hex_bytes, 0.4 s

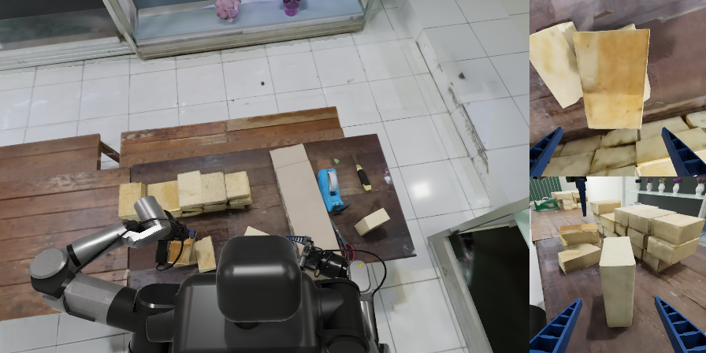R 67 1161 187, -89 26 37, 38 1 92, 78. L -333 1135 233, 0 100 0, -99 0 14, 100. Camera 1296, 0 92 38, 100 0 0

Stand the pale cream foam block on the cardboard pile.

7F67F7A8D8008008003BE7F780DA997FA7FD7BF000
